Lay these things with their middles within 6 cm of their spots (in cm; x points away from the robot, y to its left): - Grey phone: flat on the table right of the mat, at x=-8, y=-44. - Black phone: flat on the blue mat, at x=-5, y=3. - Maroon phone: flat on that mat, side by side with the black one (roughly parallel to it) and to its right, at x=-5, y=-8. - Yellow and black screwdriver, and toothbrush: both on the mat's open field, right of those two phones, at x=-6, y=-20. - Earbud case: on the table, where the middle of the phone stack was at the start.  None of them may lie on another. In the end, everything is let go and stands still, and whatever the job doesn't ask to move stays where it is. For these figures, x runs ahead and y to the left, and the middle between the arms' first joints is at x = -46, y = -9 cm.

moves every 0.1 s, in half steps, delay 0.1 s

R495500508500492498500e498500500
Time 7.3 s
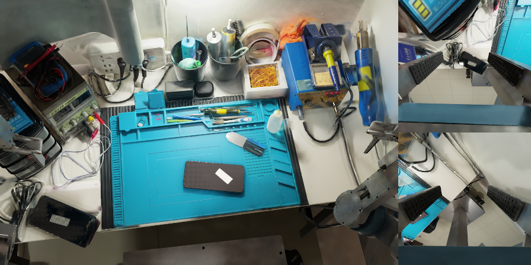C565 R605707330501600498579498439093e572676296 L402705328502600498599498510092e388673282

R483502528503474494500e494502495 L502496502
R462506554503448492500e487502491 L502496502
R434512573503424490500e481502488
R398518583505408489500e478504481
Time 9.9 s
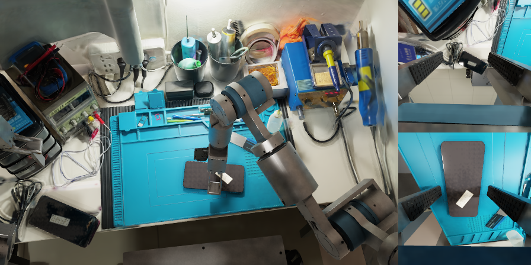C565 R510746337500600501508500600093e564679286 L402705328502600498599498510092e388673282

R502510500498502500469
R500502500498502500469e507498511
R500500500500500500480e507500509
R502500500502498500488
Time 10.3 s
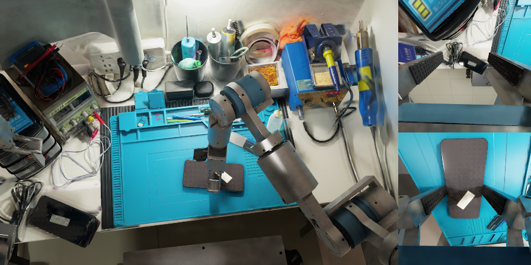C565 R510747337500600500509500600075e564679287 L402705328502600498599498510092e388673282

R500500500500500500488
R500500500500500498488
R500488500
R500476500
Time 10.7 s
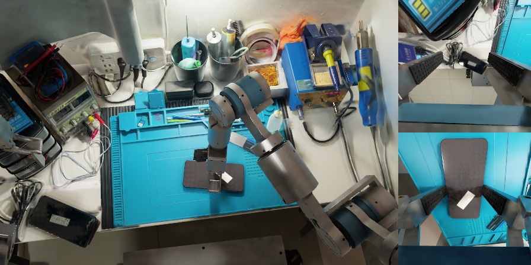C565 R511747336500600500508500600075e565679288 L402705328502600498599498510092e388673282

R500472502
R500472502e513492528
R500472500e517492530
R502480502
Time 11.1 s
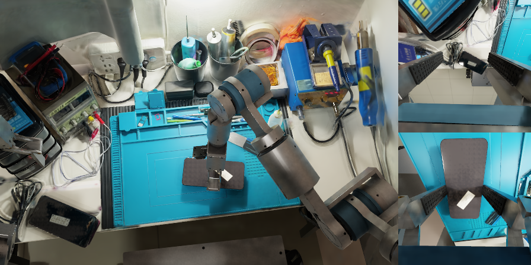C565 R511740337500600500509500600075e565678290 L402705328502600498599498510092e388673282

R500492502
hold
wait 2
R502498500500504502490e502504496
R511490505499518508490e506512485
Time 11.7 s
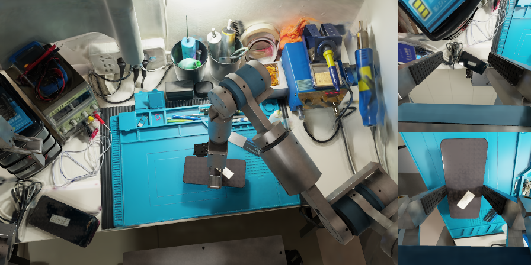C565 R510739337500600500509500600075e566678291 L402705328502600498599498510092e388673282

R530484515501534512490e509522471
R558484523500552514490e515532457
R596490525500568514490e518536448
R640500522497578510490e521538442
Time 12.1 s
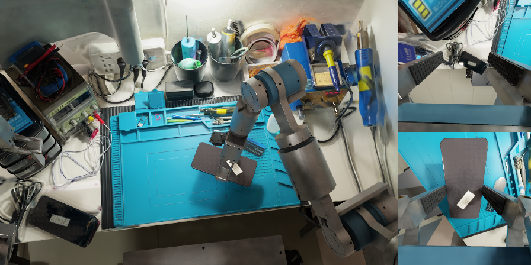C565 R527735342489599504552502585075e569684282 L402705328502600498599498510092e388673282

R680514506494588503490e523534440
R703526480492592497490e525534438
R710532455491588493490e527530441
R694530437489578489490e524522448
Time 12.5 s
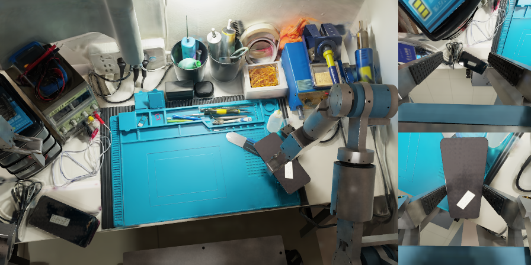C565 R564739339493600504591504541075e573690272 L402705328502600498599498510092e388673282

R652522436491560489490e517516460
R591512456495536493490e511510475
R534506480496514498490e505504491
R509502495
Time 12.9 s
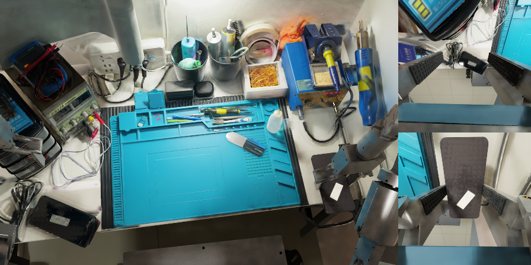C565 R586743330500600500599500513075e576692265 L402705328502600498599498510092e388673282

R504500498
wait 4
R499504510
R498510522
R499510526e524506517
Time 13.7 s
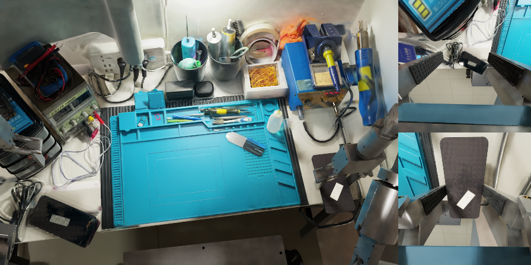C565 R585744333499600500599501512075e578693267 L402705328502600498599498510092e388673282

R499510526e530506517
R501510526
R497508526
R497508524
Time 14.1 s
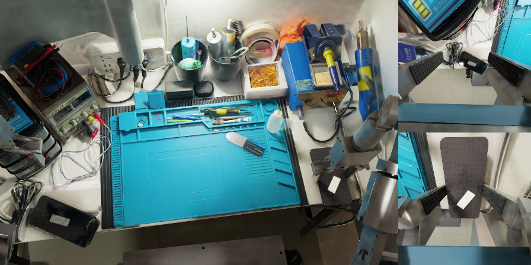C565 R585746337499600500599501513075e581693270 L402705328502600498599498510092e388673282

R498508522e521502512
R498506516e525504511
R503508508
R502512502
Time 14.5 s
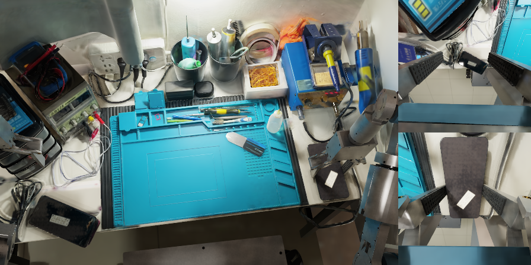C565 R585748341500600500599500513075e583693273 L402705328502600498599498510092e388673282

R500508500500500498514
R500502500500500498513
R500500500500500500511
hold
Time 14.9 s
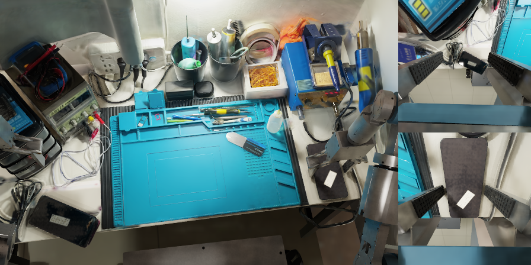C565 R585748341500600500599500513086e583693273 L402705328502600498599498510092e388673282

hold
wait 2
R500488500
R500476500
R500484502e515502508
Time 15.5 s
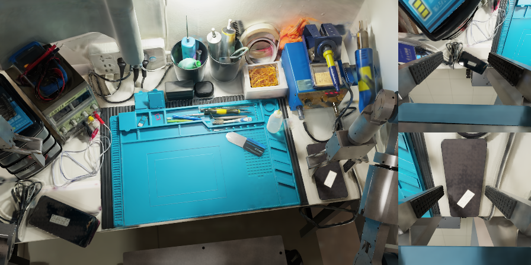C565 R585746341500600500599500512086e584693273 L402705328502600498599498510092e388673282

R500484500500500500460e519502508
R502476500500498500460
R500472500500500500460
R500480500500500500474
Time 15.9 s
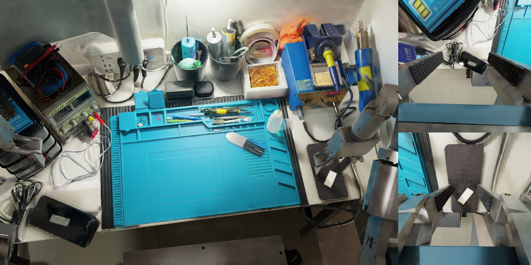C565 R585741341500600500599500513034e585692276 L402705328502600498599498510092e388673282

R500494502502500500491
hold
hold
hold
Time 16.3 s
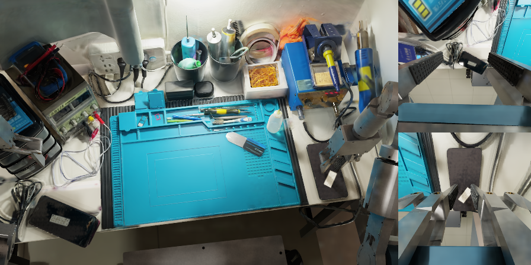C565 R583740341500600501599500516028e582691276 L402705328502600498599498510092e388673282

hold
R455492493498478500500e482496500
R362476471498432502500e446488496
R306460452498402500500e423480489
R346464457500420500500e435480491
R436482481502468500500e472492495
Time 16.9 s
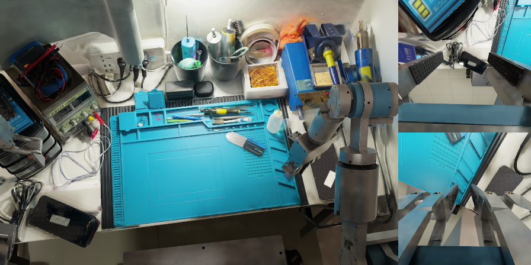C565 R553734333500600500576500565028e575690275 L402705328502600498599498510092e388673282

R488496497
hold
hold
hold
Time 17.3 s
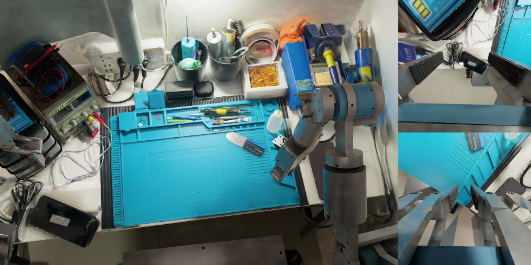C565 R552734333500600500575500566028e572689275 L402705328502600499599498511092e390675281

L504508498500494498500e506508497
L517530496500476496500e526528483
L534556488499456494500e552550468
L543578475497440492500e572566448
L543590460493426489500e586570431
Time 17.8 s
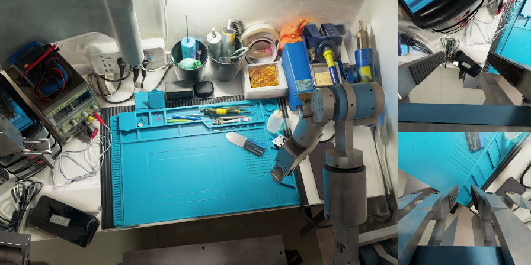C565 R552734333500600500575500566028e572689275 L409718324507600499588494547092e401684273

L540594444489420491500e593566422
L534592431487422494500e592556416
L524580426484430498500e581540420
L515560433486444500500e563526437
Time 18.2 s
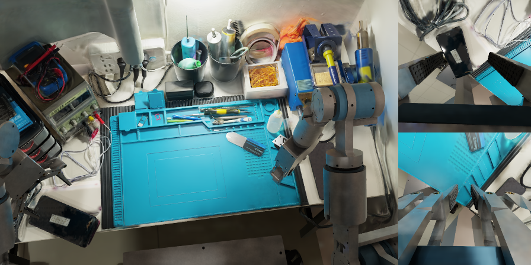C565 R552734333500600500575500566028e572689275 L415734312512599496552497585092e415693261

L509536457492466499500e541514460
L504514482496488500500e516504486
L500502496
hold
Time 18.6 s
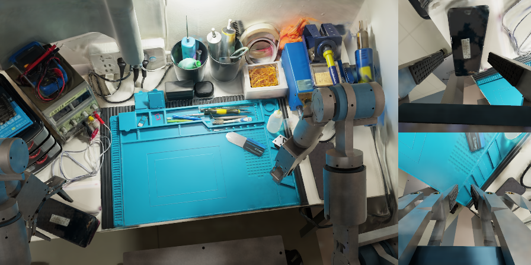C565 R552734333500600500575500566028e572689275 L416739306512599494539501592092e422696253

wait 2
L500512502
L502524502
L502526502
L500520502
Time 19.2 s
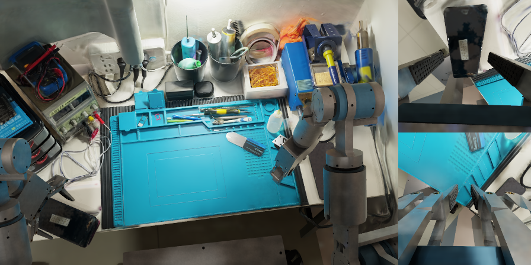C565 R552734333500600500575500566028e572689275 L416742307512599494539500592092e421697252

L500516500e478506483
L500516498e476506483
L498510498500500500473
L500502500500500500473
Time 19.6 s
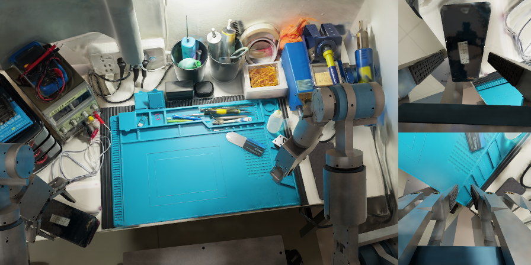C565 R552734333500600500575500566028e572689275 L416745307512599494538501592083e419697250

L500500500500500500482
L500500500500500500489
L500500500500500500489
L500500500500500500489
L504500498
L508498497
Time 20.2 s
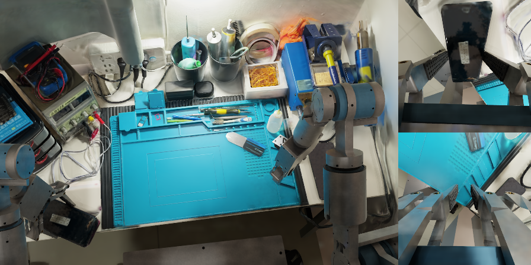C565 R552734333500600500575500566028e572689275 L417745307512599494539500592077e420697250

L512488497
L513478495
L513476495e491498507
L512476497e487498507
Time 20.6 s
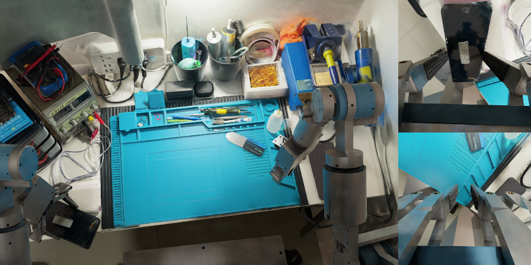C565 R552734333500600500575500566028e572689275 L420741305512599494538501593077e420697251

L512476497
L510482497
L504492498
hold
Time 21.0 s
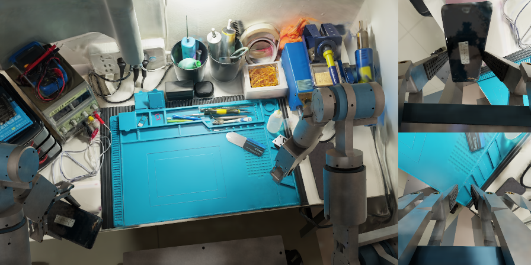C565 R552734333500600500575500566028e572689275 L421738305512599494539501592077e420697252

hold
hold
L509500509500504498490e509498505
L533502530502518496490e510494519
L563502553504534496490e508488537
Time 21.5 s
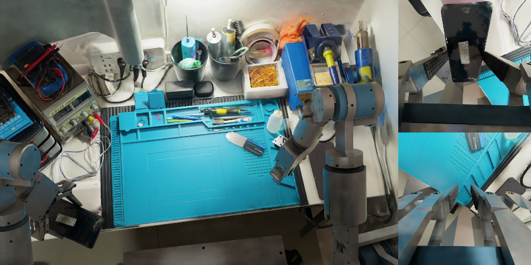C565 R552734333500600500575500566028e572689275 L426739309513599493547500588077e421695257

L589502570505548494490e508480555
L606500578505558494490e509472567
L617500573504564496490e512464574
L618502563504566500490e514460576
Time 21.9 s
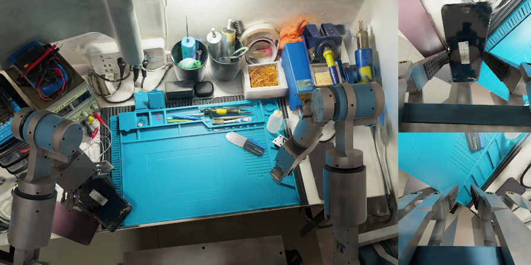C565 R552734333500600500575500566028e572689275 L446739323513599491577496563077e423690267

L607502552502562502490e514454574
L588504540500556504490e513452568
L569508530499548506490e514454558
L550508522501538506490e511460547
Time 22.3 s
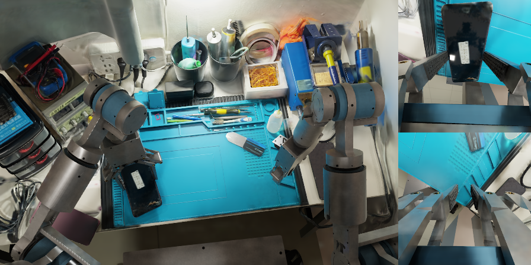C565 R552734333500600500575500566028e572689275 L466741332505599486597498525077e426681281

L533508514501528506490e508470535
L515506508500516504490e506480521
L504502504e503492508
L500498502
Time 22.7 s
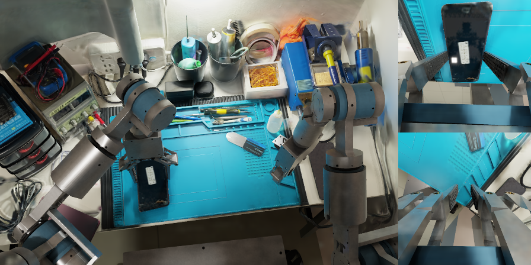C565 R552734333500600500575500566028e572689275 L470742334501599486599501511077e427677287

hold
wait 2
L500510500
L500520500
L500516498
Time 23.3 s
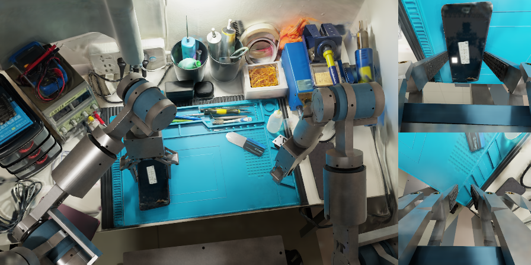C565 R552734333500600500575500566028e572689275 L471743335501599487599500511077e426676287

L500512500e474490513
L500514500e470488517
L498508500500502502514
L500502500500500500513
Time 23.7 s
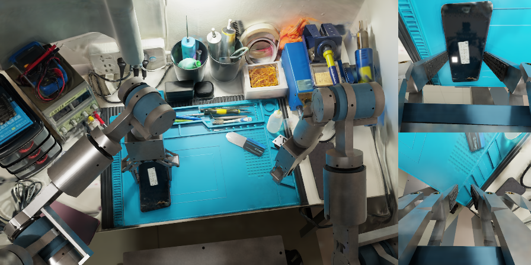C565 R552734333500600500575500566028e572689275 L470746335501599486599501511078e423676288

L500500500500500500510
hold
hold
hold
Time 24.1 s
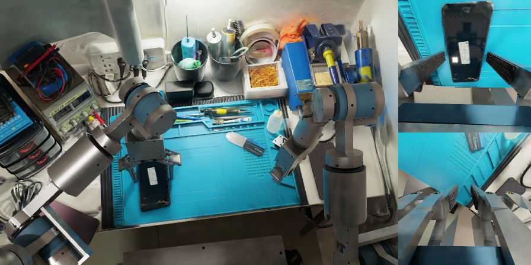C565 R552734333500600500575500566028e572689275 L470746335501599486599501511087e423675289

hold
L500488500
L500476500
L500484500
L500484500500500500506e480484516
L500474500500500500506e477480522
